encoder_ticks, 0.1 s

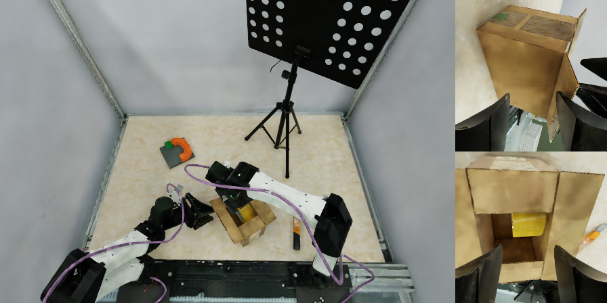R joints 58 103 93 -70 16 20, 213 -36 156, 29 1 -96, 57 -80 17, 59. L joints -29 61 9 27 26 -82, 194 79 104, 49 -78 -39, 26 -29 92, 51. Camera -111 -12 986, 54 3 -84, 1 -100 -3
2706,3216,3109,1247,2225,2270,59,1720,2739,2149,2358,2346,1119,51

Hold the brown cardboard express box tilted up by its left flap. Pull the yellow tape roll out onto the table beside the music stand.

2711,3215,3103,1252,2230,2275,58,1686,2839,2175,2525,2319,1110,44
